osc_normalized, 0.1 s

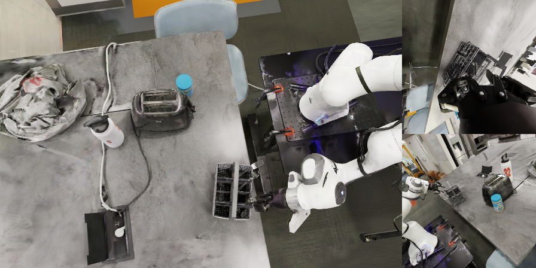R 386 376 173, 65 -7 -76, 73 36 58, 51. Camera 602 407 1423, -5 -26 -97, -98 17 0

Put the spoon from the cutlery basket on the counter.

[0.010, 0.001, -0.010, 0.000, 0.000, 0.000, -0.16]
